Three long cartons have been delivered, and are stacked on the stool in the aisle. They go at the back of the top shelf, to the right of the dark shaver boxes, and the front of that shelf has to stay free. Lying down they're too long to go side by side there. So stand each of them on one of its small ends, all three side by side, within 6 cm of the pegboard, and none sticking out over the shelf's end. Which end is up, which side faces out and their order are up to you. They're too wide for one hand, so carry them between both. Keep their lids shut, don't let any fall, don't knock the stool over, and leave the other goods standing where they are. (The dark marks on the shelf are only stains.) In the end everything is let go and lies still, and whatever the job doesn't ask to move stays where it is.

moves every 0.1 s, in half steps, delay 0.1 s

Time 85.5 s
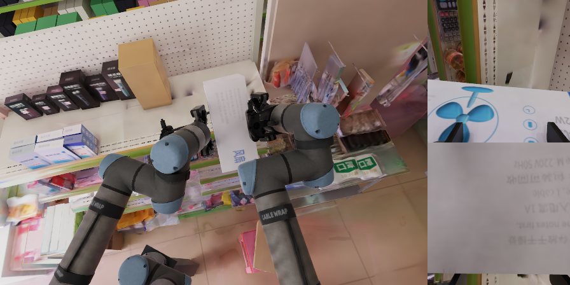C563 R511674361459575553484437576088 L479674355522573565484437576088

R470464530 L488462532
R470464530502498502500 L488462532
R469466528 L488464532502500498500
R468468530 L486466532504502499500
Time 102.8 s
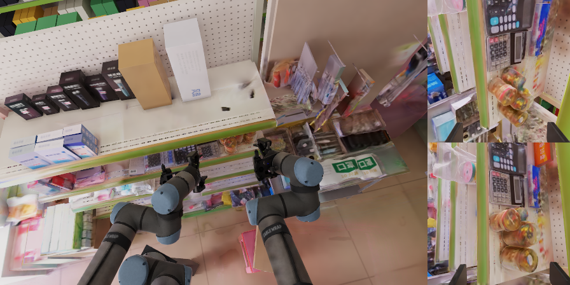C563 R519730349461577551486440579088 L466729340526575561486440579088

R517538476494502501500 L517542478494502499500
R517536476 L517540478494502499500
R515536476494502501500 L516540480494502499500
R515536476 L516542480494502499500
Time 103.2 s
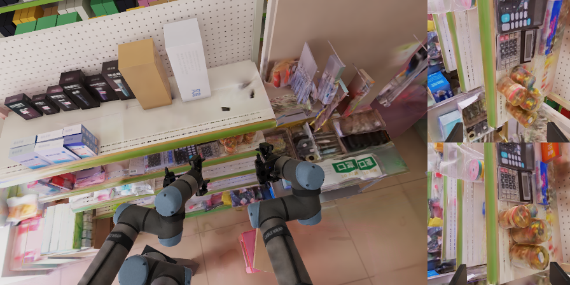C563 R522735346462578550487442580088 L469734338527576559487442580088

R515538478494502499500 L516542482494502499500
R515538478494502499500 L516542482494502499500
R515540478494502499500 L516542480494502499500
R515540478494502499500 L516542480494502499500
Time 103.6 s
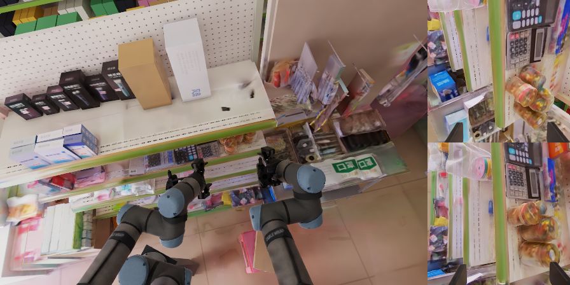C563 R523739344463579548487444582088 L470739335528577557487444582088

R515542478494502499500 L516542480494502501500
R515542478494502499500 L516542482494502501500
R515542478494502499500 L516542482
R515542478494502499500 L514542482494502499500
